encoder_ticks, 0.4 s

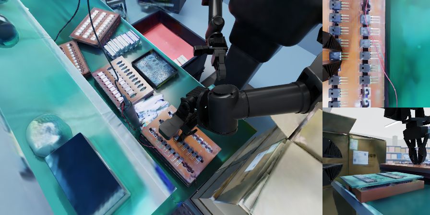R joints 40 -34 30 -131 -88 5 14, 229 20 76, 66 75 0, 0 0 -100, 9. L joints 85 161 76 -58 157 43 62, 587 93 72, 22 3 -97, 4 -100 -2, 15. Camera 780 220 757, -30 -35 -89, -75 66 -1
2499,1666,2388,552,1045,2110,2204,9,3017,3885,2913,1387,3835,2539,2755,15

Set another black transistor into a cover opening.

2499,1666,2388,552,1045,2110,2204,10,3005,3873,2919,1358,3854,2534,2779,6
